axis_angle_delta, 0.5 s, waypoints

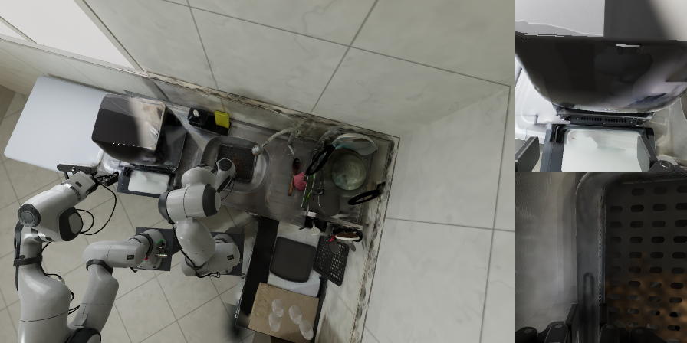R 415 -218 43, -8 2 -100, 99 -13 -8, 23. L 355 258 553, 51 0 -86, -4 -100 -2, 89. Camera 252 -401 1514, 15 1 -99, 6 -100 0

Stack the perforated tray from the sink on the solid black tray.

right position: -0.5 -0.1 10.5; rotation: -0.39 -0.34 -0.86 0.8; gripper: 0.0
